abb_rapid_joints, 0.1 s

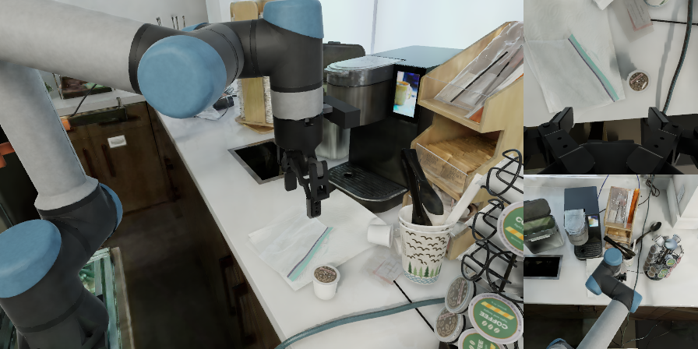R joints -214 -94 110 -107 -90 -28, 448 -141 174, 1 -1 -100, -11 -99 1, 85. Camera 208 -551 488, 34 81 -48, 90 -42 -8
MoveAbsJ [-214.1,-94.1,110.2,-106.8,-90.0,-28.0], vmax, fine, tool0;
g_MoveTo 85.0;

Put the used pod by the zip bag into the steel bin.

MoveAbsJ [-217.1,-88.0,113.2,-115.3,-90.1,-40.6], vmax, fine, tool0;
